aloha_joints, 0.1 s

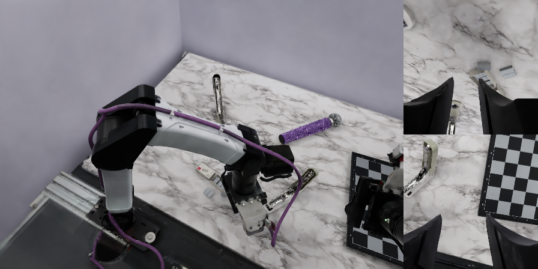R joints 25 50 49 -42 8 7, 234 -209 195, 71 20 -68, 27 -96 0, 59. L joints -54 102 68 -52 2 81, 219 63 57, 1 -7 -100, -71 70 -6, 33. Camera -111 -6 726, 54 29 -79, 47 -88 -1
[-0.938, 1.785, 1.191, -0.906, 0.036, 1.412, 0.39, 0.444, 0.875, 0.852, -0.725, 0.134, 0.116, 0.70]

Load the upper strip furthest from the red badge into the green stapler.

[-0.977, 1.817, 1.163, -0.937, -0.071, 1.374, 0.40, 0.444, 0.875, 0.852, -0.725, 0.134, 0.116, 0.71]
